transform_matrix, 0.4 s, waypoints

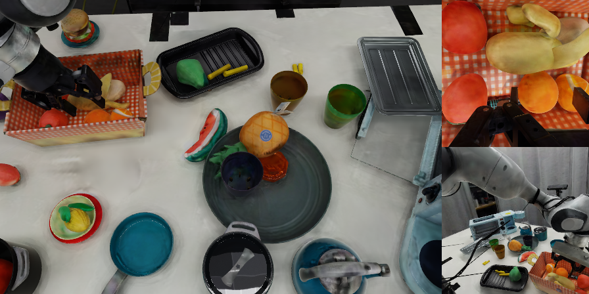R 588 -320 72, -6 27 -96, -11 96 27, 64. Camera 954 -43 617, -45 0 -89, 0 100 -1
matrix: -0.992 -0.111 -0.061 0.588 -0.124 0.955 0.269 -0.320 0.029 0.274 -0.961 0.072; gripper: 0.064

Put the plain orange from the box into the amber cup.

matrix: -0.990 -0.136 -0.036 0.595 -0.141 0.956 0.259 -0.319 -0.001 0.261 -0.965 0.048
